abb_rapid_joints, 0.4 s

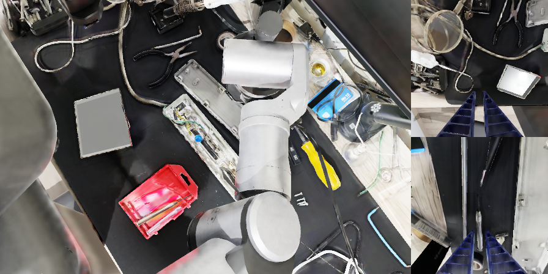R joints -67 -12 57 -54 -54 63 47, 457 46 16, 19 16 -97, -98 -6 -20, 19. L joints -61 91 -66 -135 83 73 27, 237 270 154, 0 0 -100, 1 -100 0, 15. Camera 176 -200 951, 14 21 -97, 82 -57 0
T_ROB_R: MoveAbsJ [-67.5,-12.5,57.4,-53.8,-54.1,63.4,46.7], vmax, fine, tool0;
T_ROB_R: g_MoveTo 18.7;
T_ROB_L: MoveAbsJ [-60.5,91.0,-66.0,-134.8,82.9,72.8,26.6], vmax, fine, tool0;
T_ROB_L: g_MoveTo 14.9;

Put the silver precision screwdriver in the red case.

T_ROB_R: MoveAbsJ [-67.6,-12.2,57.4,-53.2,-54.3,63.2,45.9], vmax, fine, tool0;
T_ROB_R: g_MoveTo 0.0;
T_ROB_L: g_MoveTo 13.8;
